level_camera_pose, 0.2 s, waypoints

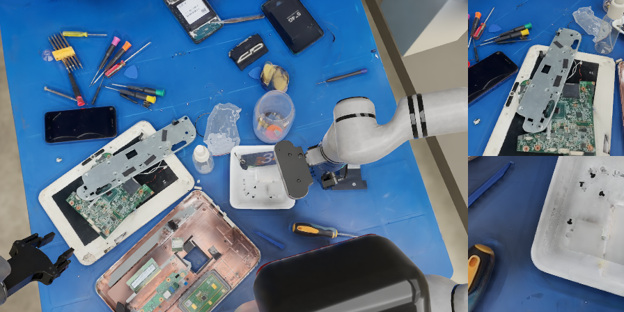R 170 951 192, 0 100 0, -31 0 95, 5. L -308 830 34, 35 82 46, 80 0 -60, 40. Camera 959, 0 97 23, 100 0 0
R542738298500600500469500595005 L423707258535582546580500440040

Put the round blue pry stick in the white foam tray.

R542732298500600500469500595000
